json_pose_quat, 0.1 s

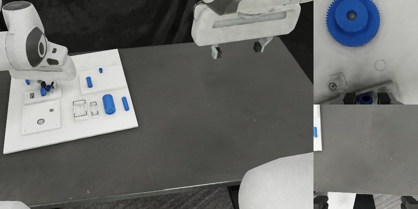R 334 -242 320, 1 -2 -100, 2 -100 2, 78. L 610 244 32, 0 0 -100, -21 -98 0, 23. Camera -122 5 700, 66 -11 -75, -17 -99 0
{"right": {"position": [0.334, -0.242, 0.320], "rotation": [0.010, 1.000, 0.011, 0.006], "gripper": 0.078}, "left": {"position": [0.610, 0.244, 0.032], "rotation": [0.001, 0.994, -0.108, -0.001], "gripper": 0.023}}

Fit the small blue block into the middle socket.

{"left": {"position": [0.612, 0.244, 0.029], "rotation": [-0.001, 0.994, -0.108, 0.000], "gripper": 0.024}}
